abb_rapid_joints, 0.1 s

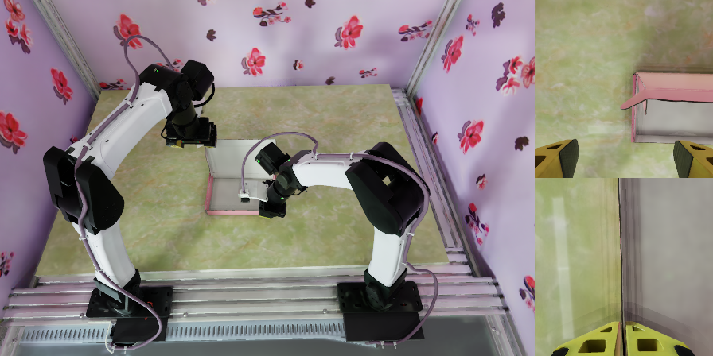R joints 41 104 60 -30 -18 -43, 240 -22 26, -2 41 -91, 100 -4 -4, 1. L joints -27 105 106 -79 -6 -25, 348 147 202, 22 2 -98, -3 -100 -2, 62. Camera -181 -34 848, 54 0 -84, -2 -100 -1
T_ROB_R: MoveAbsJ [41.4,104.3,60.3,-30.2,-18.2,-42.6], vmax, fine, tool0;
T_ROB_R: g_MoveTo 1.4;
T_ROB_L: MoveAbsJ [-27.1,105.4,106.0,-79.3,-6.3,-24.6], vmax, fine, tool0;
T_ROB_L: g_MoveTo 62.5;

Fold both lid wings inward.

T_ROB_R: g_MoveTo 0.0;
T_ROB_L: MoveAbsJ [-29.4,97.5,94.3,-67.3,-10.7,-28.8], vmax, fine, tool0;
T_ROB_L: g_MoveTo 63.7;
